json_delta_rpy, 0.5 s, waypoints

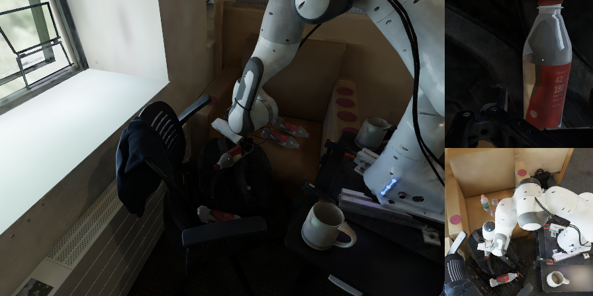R 547 -42 -134, 12 -5 -99, 98 -16 12, 88. Camera 119 683 588, 43 -63 -65, -82 -57 1

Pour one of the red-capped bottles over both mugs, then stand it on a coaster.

{"arm": {"position": {"x": 12.0, "y": -4.1, "z": -57.1}, "rotation": {"roll": 0.3, "pitch": -0.3, "yaw": 1.3}}}
